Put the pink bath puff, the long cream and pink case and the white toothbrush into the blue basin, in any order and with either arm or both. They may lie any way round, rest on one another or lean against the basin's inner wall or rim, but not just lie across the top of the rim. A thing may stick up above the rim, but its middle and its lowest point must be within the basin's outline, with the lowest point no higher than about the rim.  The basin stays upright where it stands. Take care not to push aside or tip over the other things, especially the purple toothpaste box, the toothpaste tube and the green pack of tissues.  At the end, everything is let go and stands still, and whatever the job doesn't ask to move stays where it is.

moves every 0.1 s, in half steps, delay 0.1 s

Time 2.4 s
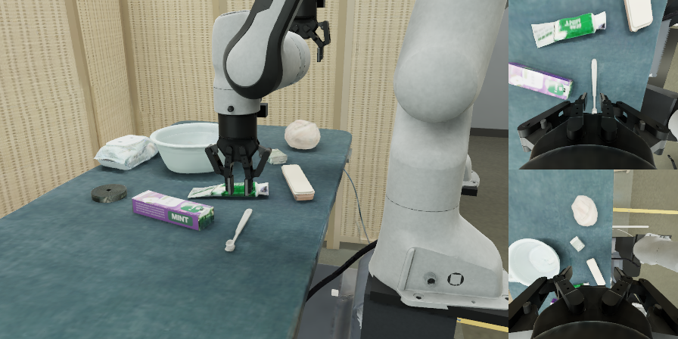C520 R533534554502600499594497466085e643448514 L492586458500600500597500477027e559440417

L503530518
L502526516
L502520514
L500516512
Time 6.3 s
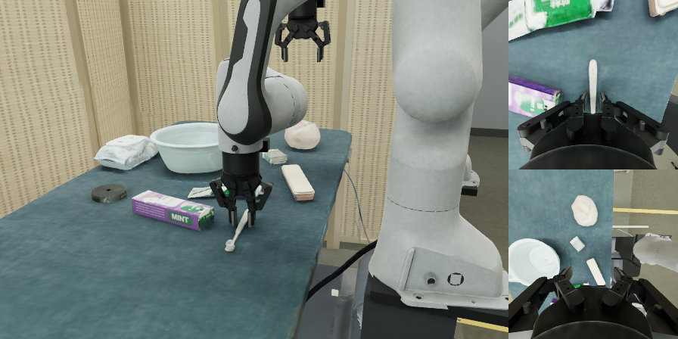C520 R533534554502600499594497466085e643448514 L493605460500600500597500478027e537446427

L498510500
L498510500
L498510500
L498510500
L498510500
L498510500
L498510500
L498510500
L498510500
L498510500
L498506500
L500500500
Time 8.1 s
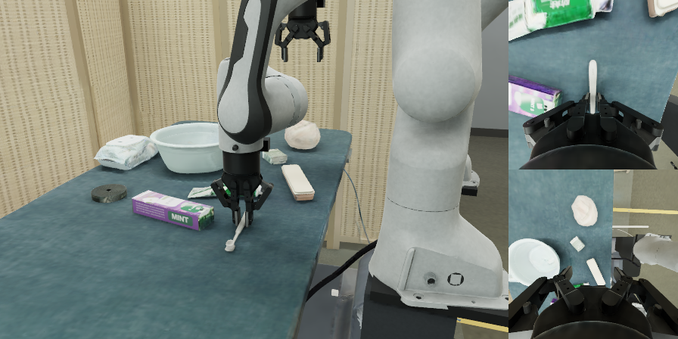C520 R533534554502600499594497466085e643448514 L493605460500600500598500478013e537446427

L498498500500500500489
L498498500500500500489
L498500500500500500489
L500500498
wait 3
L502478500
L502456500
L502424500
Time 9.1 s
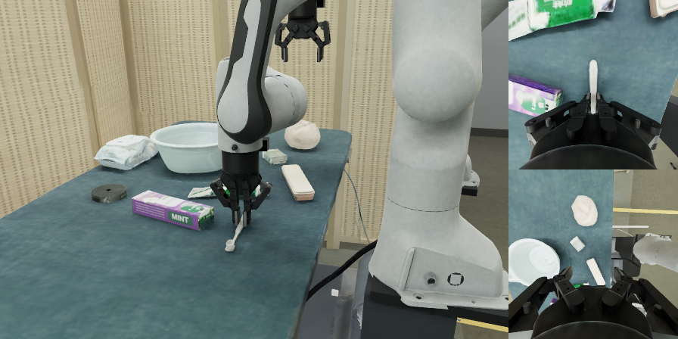C520 R533534554502600499594497466085e643448514 L493604461500600501598500479011e539446426

L504396497
L503376493
L504366489
L508376487
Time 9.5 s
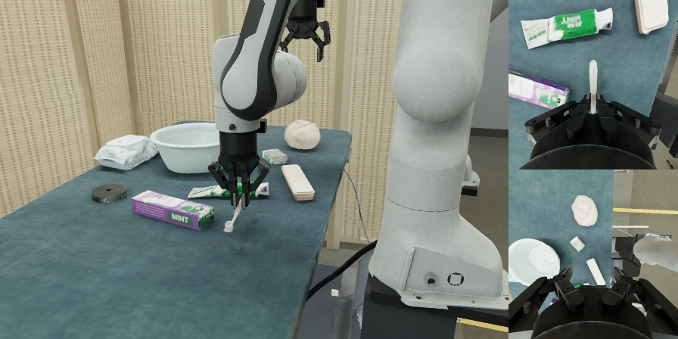C520 R533534554502600499594497466085e643448514 L492593462501600501598499479011e550442422

L510392486
L514428488
L517460489
L517486491
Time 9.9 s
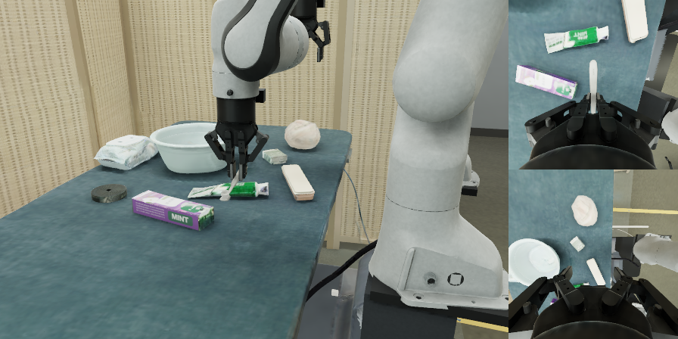C520 R533534554502600499594497466085e643448514 L491578462499600501598501479011e566439414

L517500489
L517504489
L513502492
L507498495
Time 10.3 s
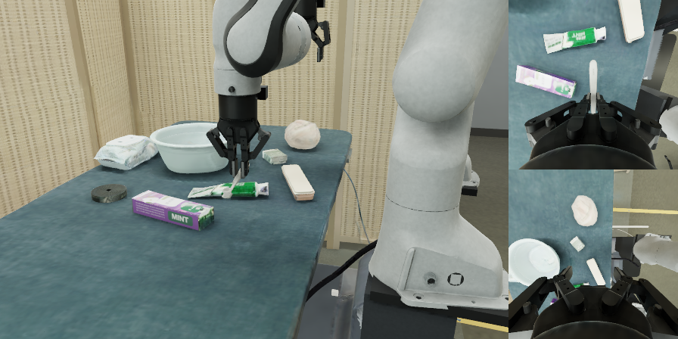C520 R533534554502600499594497466085e643448514 L492578461500600501598500479011e568439413

L504494497
L500494498
L497496496
L497498496
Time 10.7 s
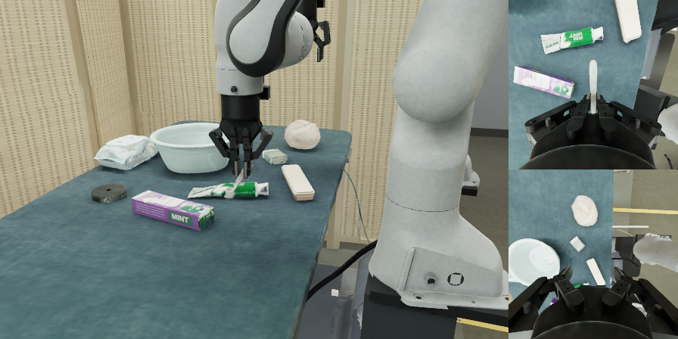C520 R533534554502600499594497466085e643448514 L493577461500600500598500478011e569439413

hold
hold
hold
hold
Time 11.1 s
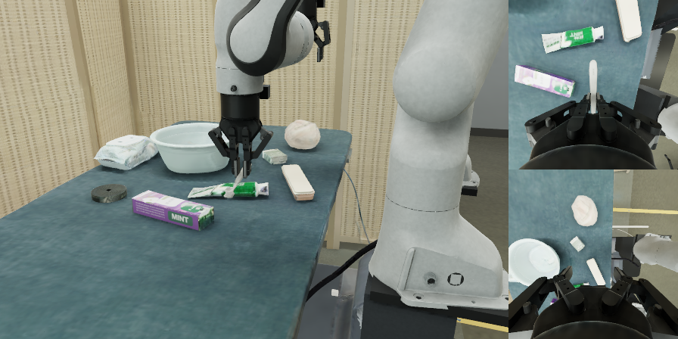C520 R533534554502600499594497466085e643448514 L493577460500600500598500478011e570439413

hold
L495500507e492500503
L486494524e481500509
L469486551504500499490e466500515
L449476587508500499490e445500525
L430468624512498496490e419504537
L417466656513498494490e397508552
L406468680515496494490e377514568
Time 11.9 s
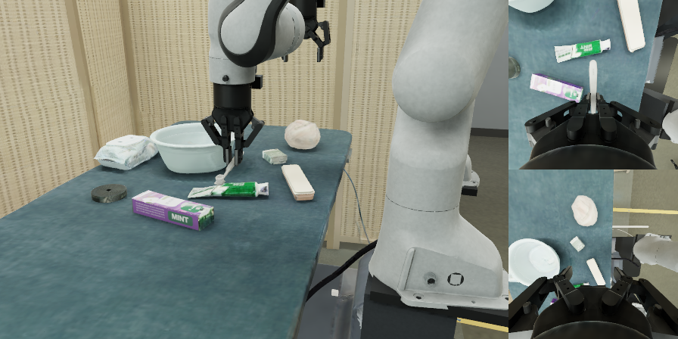C520 R533534554502600499594497466085e643448514 L487572470498600505597503477011e566440415

L399474700517496491490e365524582
L397480714517496489490e358536593
L399486724517494489490e356548605
L402494730517494489490e362560614
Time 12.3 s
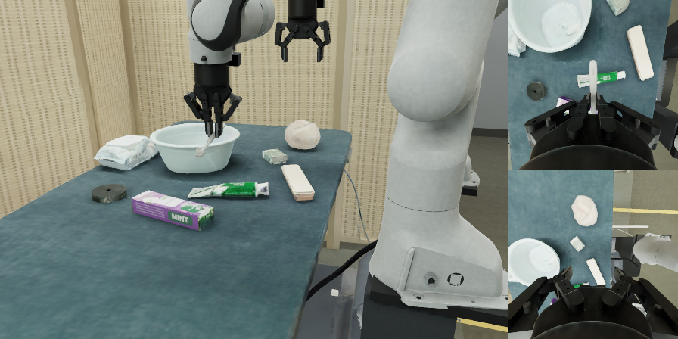C520 R533534554502600499594497466085e643448514 L476564497499599514597504476011e553441423

L408500731517494489490e371572621
L418508727515494490490e382584625
L427514720513494490490e396592627
L437520710511496490490e410600625
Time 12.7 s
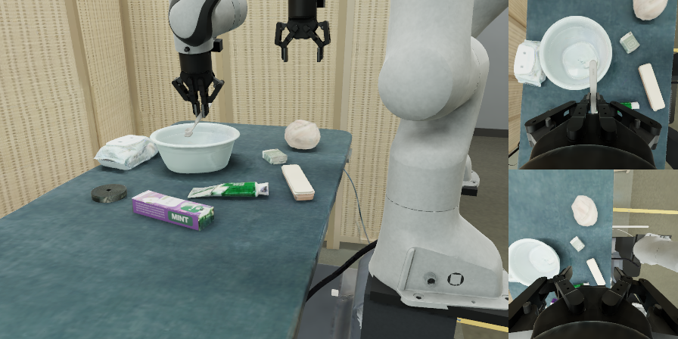C520 R533534554502600499594497466085e643448514 L466560528503597524597503477011e539448436

L449524696511496492490e426602621
L459526680509496493490e438602611
L468528659507496495490e453596600
L474526634505496495490e463588587
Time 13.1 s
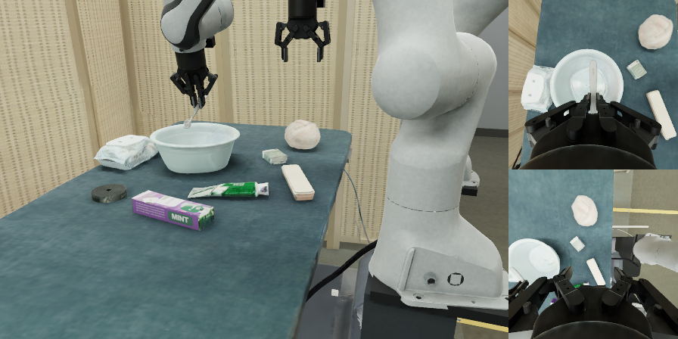C520 R533534554502600499594497466085e643448514 L462560554507595531597501477011e530459449

L478524605e472576571
L479522574e480560554
L481518547e486544539
L482516527
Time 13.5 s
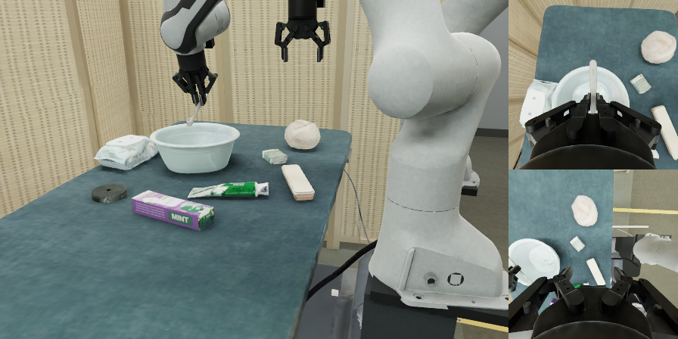C520 R533534554502600499594497466085e643448514 L462562567508594534597500476011e527466457

L482514517
L485514510
L487514510
L489516510
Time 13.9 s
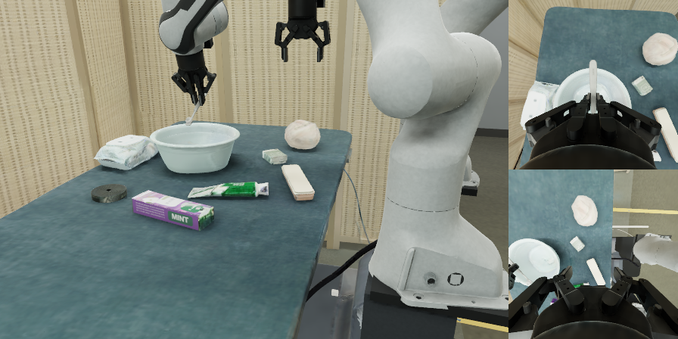C520 R533534554502600499594497466085e643448514 L461562569509594534597500476011e526469459

L491514509
L493512509
L495506505
L496502501
